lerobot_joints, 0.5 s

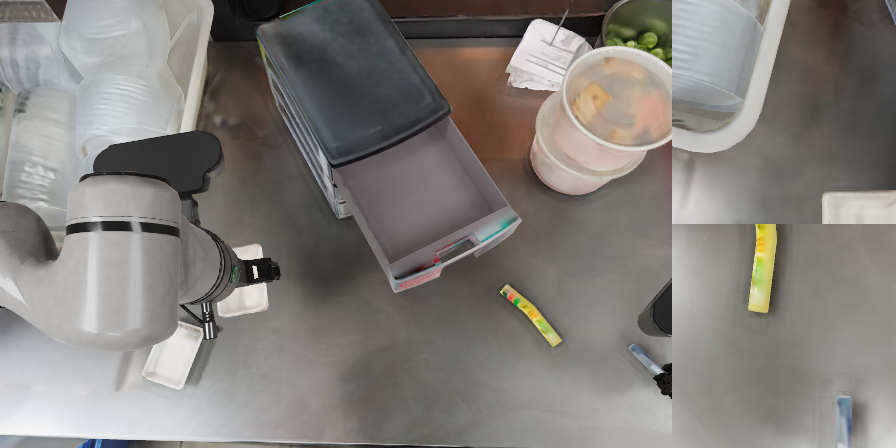R joints 38 36 -153 -112 -88 -52 172, 219 -357 30, 0 0 -100, 70 -71 0, 9. L joints -72 -73 123 114 99 101 -278, 303 142 128, 22 4 -98, 20 -98 0, 55. Camera 147 -3 713, 36 6 -93, 3 -100 -5
{"right_j1.pos": 38.2, "right_j2.pos": 35.7, "right_j3.pos": -153.0, "right_j4.pos": -112.0, "right_j5.pos": -87.6, "right_j6.pos": -51.6, "right_j7.pos": 172.4, "right_grip.pos": 14, "left_j1.pos": -72.0, "left_j2.pos": -73.4, "left_j3.pos": 123.4, "left_j4.pos": 113.9, "left_j5.pos": 98.8, "left_j6.pos": 100.9, "left_j7.pos": -278.5, "left_grip.pos": 89}

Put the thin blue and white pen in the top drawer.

{"right_j1.pos": 46.2, "right_j2.pos": 32.1, "right_j3.pos": -147.3, "right_j4.pos": -114.4, "right_j5.pos": -77.9, "right_j6.pos": -59.1, "right_j7.pos": 174.5, "right_grip.pos": 0, "left_j1.pos": -72.0, "left_j2.pos": -73.5, "left_j3.pos": 123.5, "left_j4.pos": 113.9, "left_j5.pos": 99.0, "left_j6.pos": 100.8, "left_j7.pos": -278.5, "left_grip.pos": 70}
